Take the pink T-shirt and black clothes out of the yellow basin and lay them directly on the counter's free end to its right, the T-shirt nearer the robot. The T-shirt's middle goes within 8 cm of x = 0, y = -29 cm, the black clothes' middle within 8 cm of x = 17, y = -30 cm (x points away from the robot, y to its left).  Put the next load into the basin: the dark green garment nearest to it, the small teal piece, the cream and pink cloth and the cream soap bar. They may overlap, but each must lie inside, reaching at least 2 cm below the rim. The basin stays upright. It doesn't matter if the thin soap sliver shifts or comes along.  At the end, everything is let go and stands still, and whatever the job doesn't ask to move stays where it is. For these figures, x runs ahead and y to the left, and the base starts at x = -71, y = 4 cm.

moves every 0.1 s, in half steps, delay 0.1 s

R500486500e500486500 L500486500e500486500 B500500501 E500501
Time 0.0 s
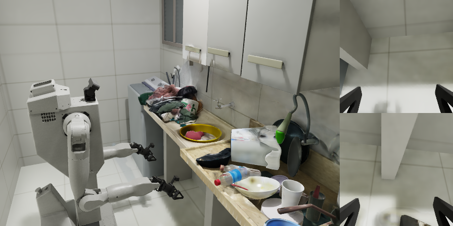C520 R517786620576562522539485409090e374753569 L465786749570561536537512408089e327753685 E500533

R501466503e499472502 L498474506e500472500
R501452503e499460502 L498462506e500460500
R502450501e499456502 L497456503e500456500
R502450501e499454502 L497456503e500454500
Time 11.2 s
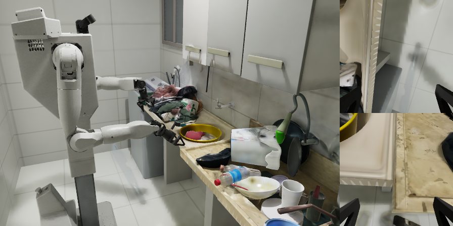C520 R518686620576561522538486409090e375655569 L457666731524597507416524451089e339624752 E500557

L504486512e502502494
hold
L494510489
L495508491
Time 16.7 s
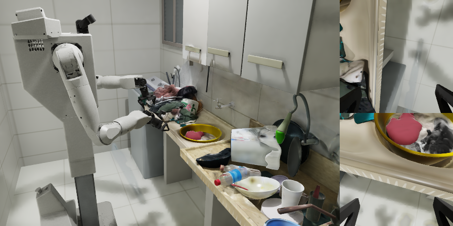C520 R491691691561564547561500421090e403650573 L459664734524597509416526452089e341623753 E500557

B518504500
R500496500 B519504500
B519505500
B519505500
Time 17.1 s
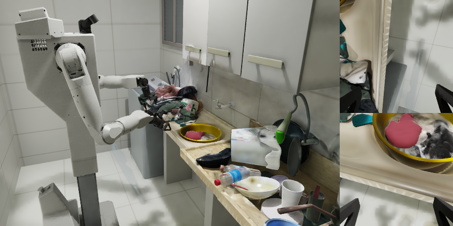C520 R495691694561564547561500421090e406650575 L463664736524597509416526452089e344623755 E500557

B519505500
B519505500
B519505500
B519505500
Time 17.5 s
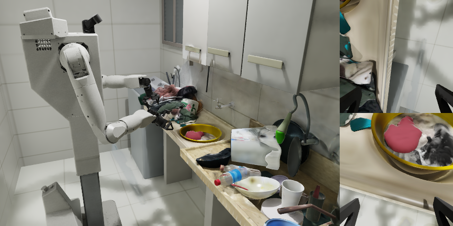C520 R499691696561564547561500421090e411650577 L467664739524597509416526452089e349623758 E500557

B519505500
B519505500
B519505500
B519505500
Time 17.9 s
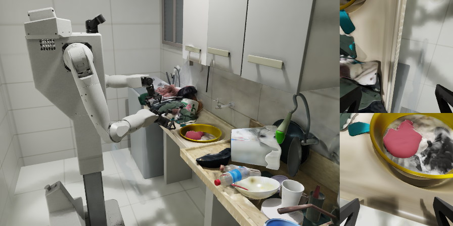C520 R503691699561564547561500421090e415650580 L471664742524597509416526452089e353623761 E500557

B520505500
B520505500
B520505500
B519505500
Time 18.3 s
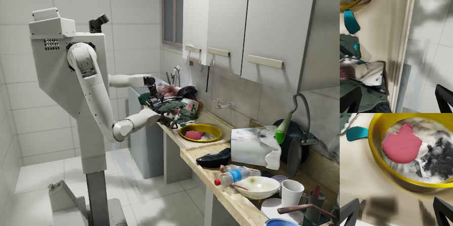C520 R508691702561564547561500421090e419650583 L475664744524597509416526452089e357623763 E500557

B519505500
B519505500
B519505500
B519505500
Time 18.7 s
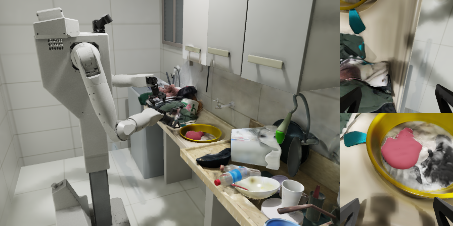C520 R512691704561564547561500421090e423650585 L480664747524597509416526452089e362623766 E500557

B519505500
B519505500
B519505500
B519505500
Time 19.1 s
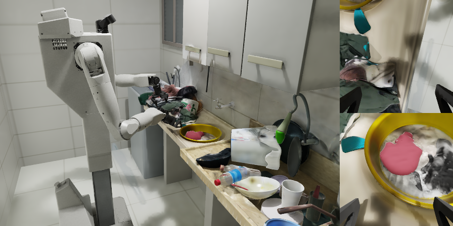C520 R516691707561564547561500421090e428650588 L484664750524597509416526452089e366623769 E500557

B519505500
B519505500
B519505500
B519505500
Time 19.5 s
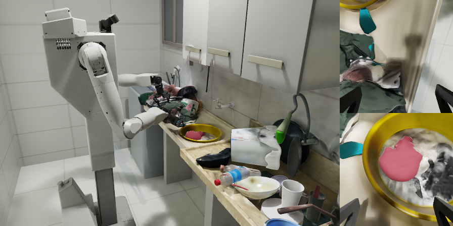C520 R520691710561564547561500421090e432650591 L488664752524597509416526452089e370623771 E500557

B519505500
B519504500
B520504500
B520505500
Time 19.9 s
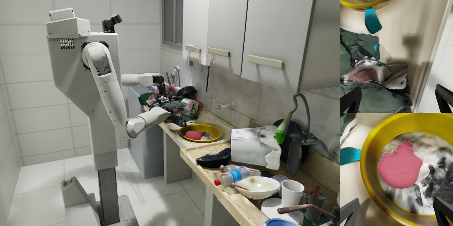C520 R525691712561564547561500421090e436650593 L492664755524597509416526452089e374623774 E500557

B520505500
B519505500
B519505500
B519505500
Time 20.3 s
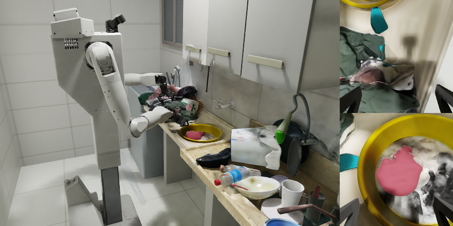C520 R529691715561564547561500421090e440650596 L497664758524597509416526452089e379623777 E500557

B519505500
B519505500
B519505500
B519505500
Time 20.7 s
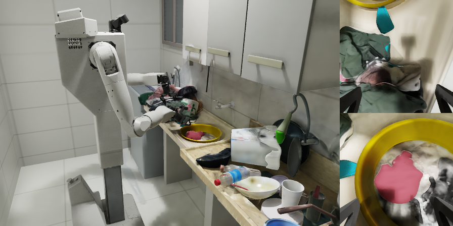C520 R533691718561564547561500421090e445650599 L501664760524597509416526452089e383623779 E500557

B519505500
B519505500
B519505500
B519505500
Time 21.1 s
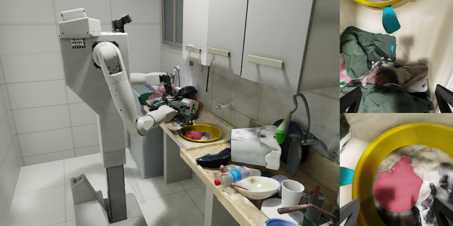C520 R537691720561564547561500421090e449650601 L505664763524597509416526452089e387623782 E500557

B519505500
B519505500
B519505500
B519505500
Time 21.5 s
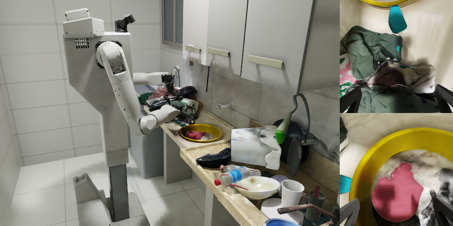C520 R542691723561564547561500421090e453650604 L509664766524597509416526452089e391623785 E500557

B520505500
B520505500
B520505500
B519505500
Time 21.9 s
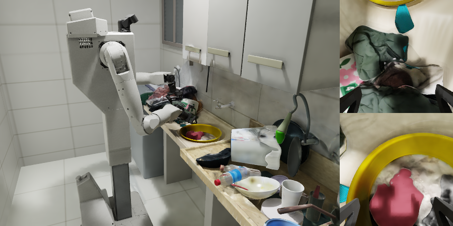C520 R546691726561564547561500421090e457650607 L514664768524597509416526452089e396623787 E500557

B519505500
B519505500
B519505500
B519505500
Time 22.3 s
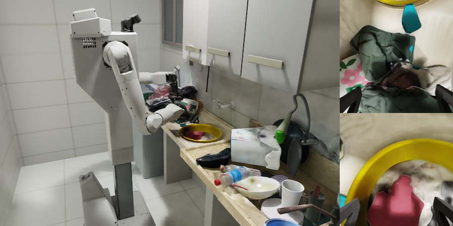C520 R550691728561564547561500421090e462650610 L518664771524597509416526452089e400623790 E500557

B519505500
B519505500
B519505500
B519505500
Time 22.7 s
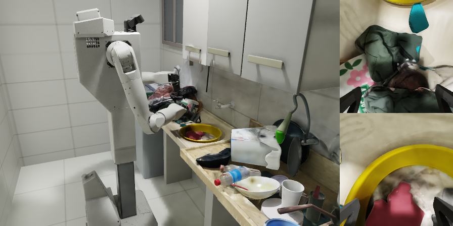C520 R554691731561564547561500421090e466650612 L522664774524597509416526452089e404623793 E500557

B519505500
B514504500
B510503500
B505502500
